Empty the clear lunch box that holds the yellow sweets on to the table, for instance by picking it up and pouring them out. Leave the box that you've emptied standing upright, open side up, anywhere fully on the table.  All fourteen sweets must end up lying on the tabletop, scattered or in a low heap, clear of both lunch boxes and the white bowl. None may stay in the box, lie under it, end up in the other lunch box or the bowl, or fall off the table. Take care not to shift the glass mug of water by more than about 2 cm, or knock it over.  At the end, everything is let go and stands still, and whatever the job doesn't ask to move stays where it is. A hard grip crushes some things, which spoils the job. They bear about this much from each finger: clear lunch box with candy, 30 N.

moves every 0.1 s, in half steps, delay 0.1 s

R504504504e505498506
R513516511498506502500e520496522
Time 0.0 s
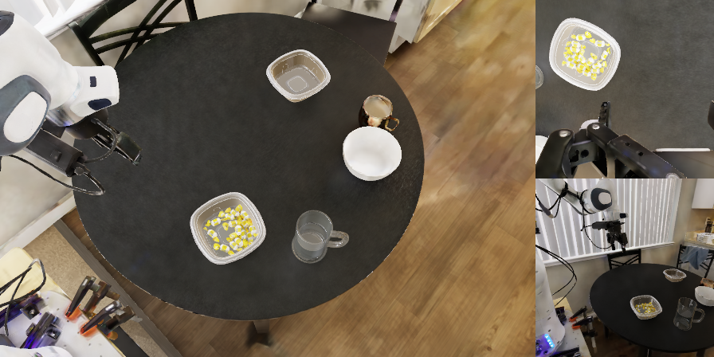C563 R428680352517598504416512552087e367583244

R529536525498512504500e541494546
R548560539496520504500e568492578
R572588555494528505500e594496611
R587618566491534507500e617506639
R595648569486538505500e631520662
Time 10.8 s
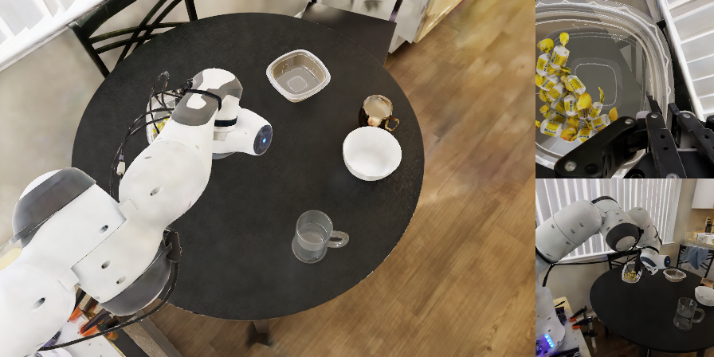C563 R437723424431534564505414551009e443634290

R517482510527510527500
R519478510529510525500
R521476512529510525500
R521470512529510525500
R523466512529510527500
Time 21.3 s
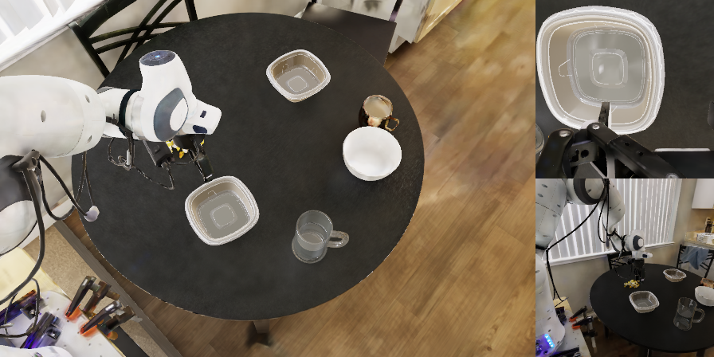C563 R457739372512597479451524584087e408605298

hold
hold
hold
hold
hold
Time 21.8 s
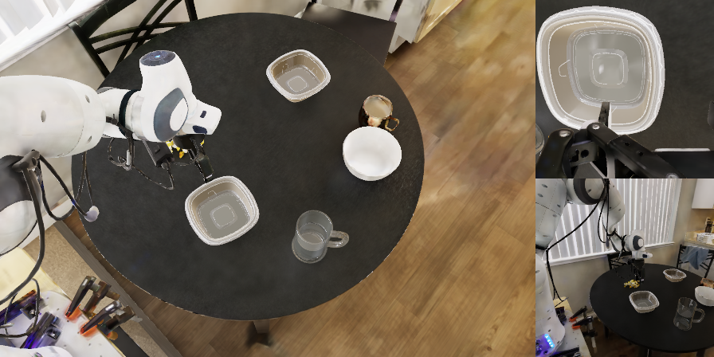C563 R457739372512597479451524584087e408605298

hold
hold
hold
hold
hold
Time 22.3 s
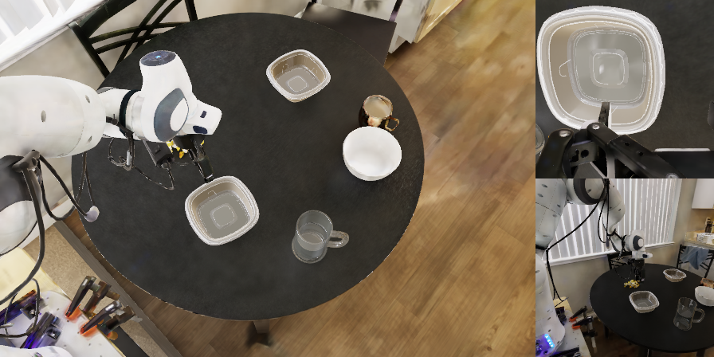C563 R458739372512597479451524584087e408605298

done
